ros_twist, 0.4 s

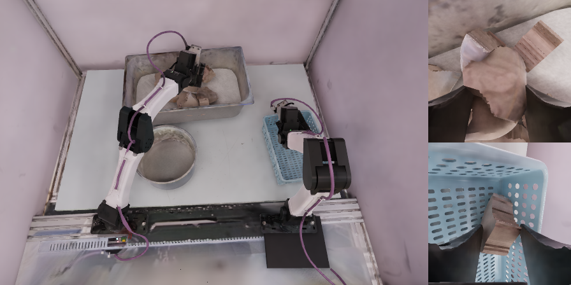R 366 -402 58, 62 -49 -62, 13 -71 69, 53. L 610 64 111, 79 -11 -60, -21 -97 -10, 64. Camera -158 -29 966, 46 -1 -89, -1 -100 1

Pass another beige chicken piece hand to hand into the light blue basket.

right_twist: {linear: {x: -0.003, y: 0.011, z: 0.003}, angular: {x: 0.00, y: 0.00, z: 0.00}}
right_gripper: {position: 0.054}
left_twist: {linear: {x: -0.005, y: 0.002, z: 0.014}, angular: {x: -0.01, y: 0.02, z: 0.00}}
left_gripper: {position: 0.054}
